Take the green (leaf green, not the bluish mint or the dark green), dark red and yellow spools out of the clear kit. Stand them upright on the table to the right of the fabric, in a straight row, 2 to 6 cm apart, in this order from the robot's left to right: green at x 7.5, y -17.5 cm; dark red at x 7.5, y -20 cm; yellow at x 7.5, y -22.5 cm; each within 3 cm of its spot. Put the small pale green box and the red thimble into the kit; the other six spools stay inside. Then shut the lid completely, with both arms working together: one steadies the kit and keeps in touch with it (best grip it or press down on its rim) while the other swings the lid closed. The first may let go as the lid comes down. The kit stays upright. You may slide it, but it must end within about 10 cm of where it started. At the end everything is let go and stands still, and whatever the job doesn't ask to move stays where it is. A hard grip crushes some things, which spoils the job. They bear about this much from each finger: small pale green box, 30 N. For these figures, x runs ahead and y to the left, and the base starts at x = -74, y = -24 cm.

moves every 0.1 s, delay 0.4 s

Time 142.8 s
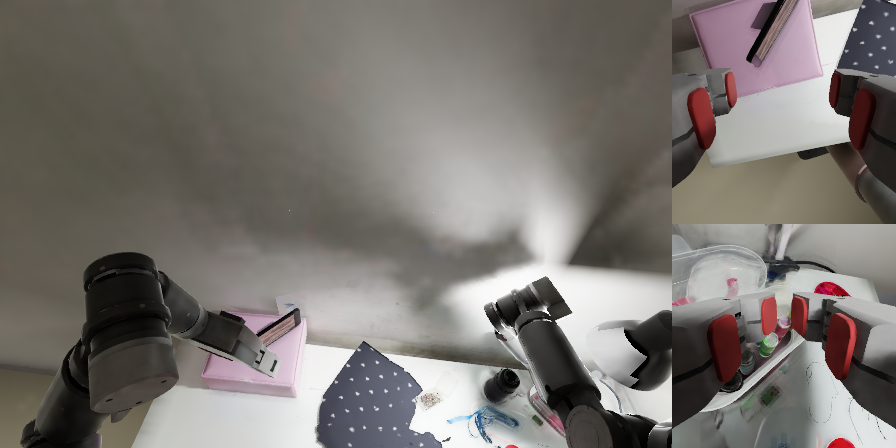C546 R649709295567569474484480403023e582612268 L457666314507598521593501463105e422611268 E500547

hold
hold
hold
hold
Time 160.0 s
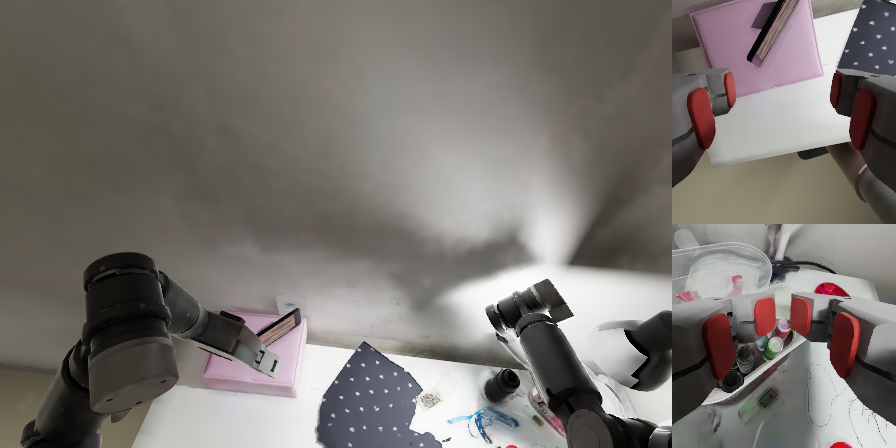C546 R649710294568569474484479403016e583613267 L457666314507598521593501463105e422611268 E500547

hold
hold
hold
hold
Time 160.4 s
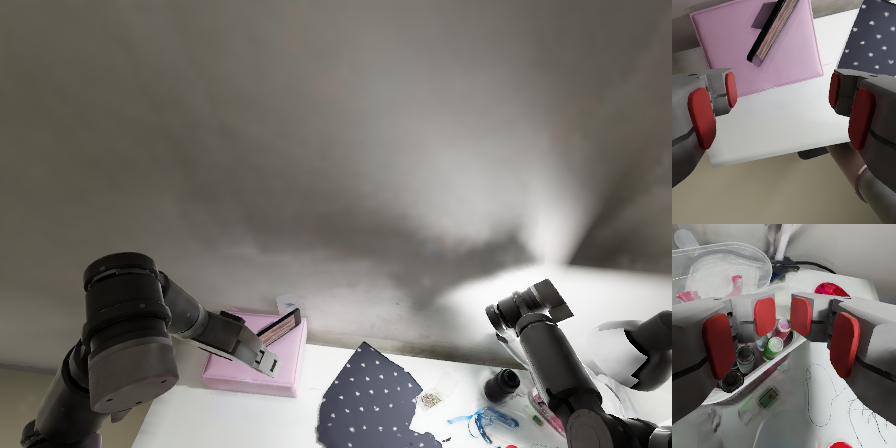C546 R649710294568569474484479403016e583613267 L457666314507598521593501463104e422611268 E500547

hold
hold
hold
hold
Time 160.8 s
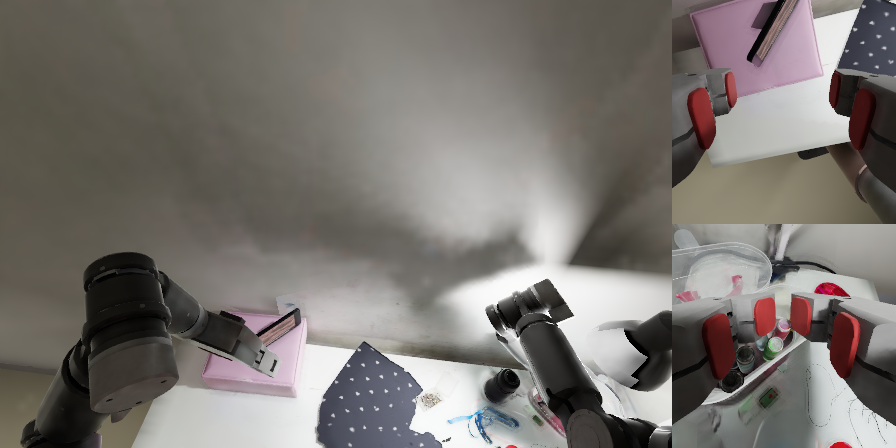C546 R649710294568569474484479403016e583613267 L457666314507598521593501463105e422611268 E500547

hold
hold
hold
hold
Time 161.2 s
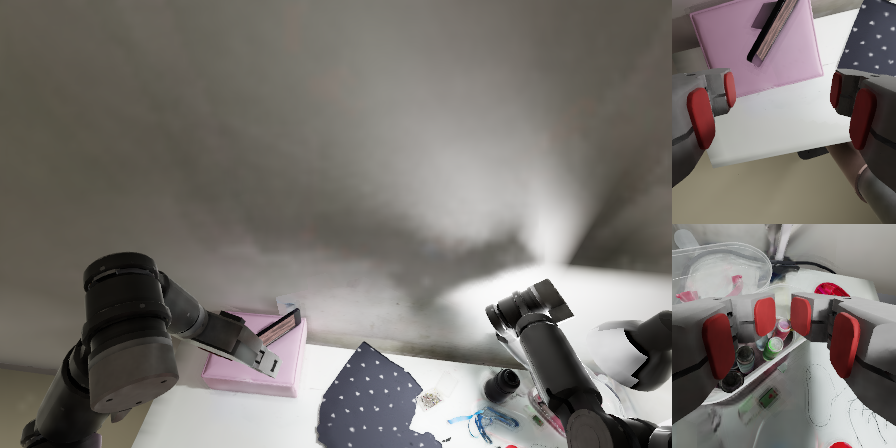C546 R649710294568569474484479403016e583613267 L457666314507598521593501463105e422611268 E500547

hold
hold
hold
hold
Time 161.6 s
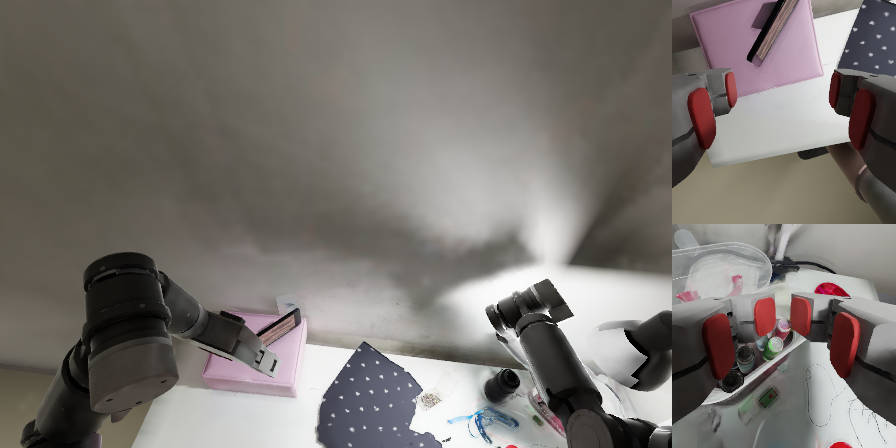C546 R649710294568569474484479403016e583613267 L457666314507598521593501463104e422611268 E500547

hold
hold
hold
hold
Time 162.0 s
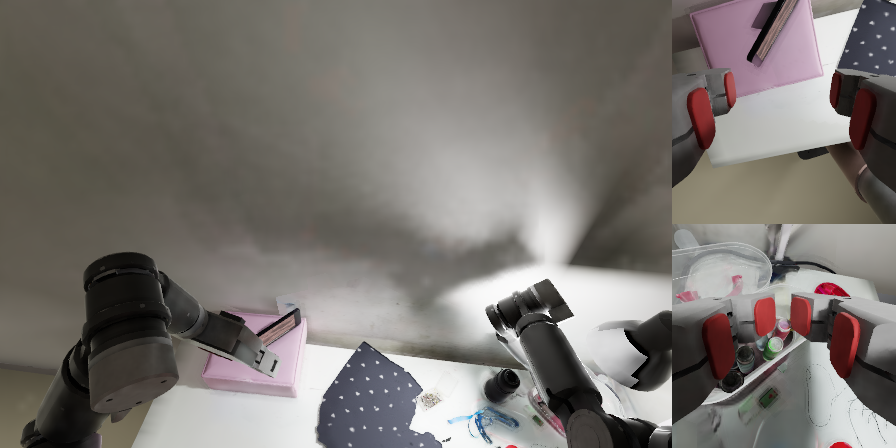C546 R649710294568569474484479403016e583613267 L457666314507598521593501463106e422611268 E500547

hold
hold
hold
hold
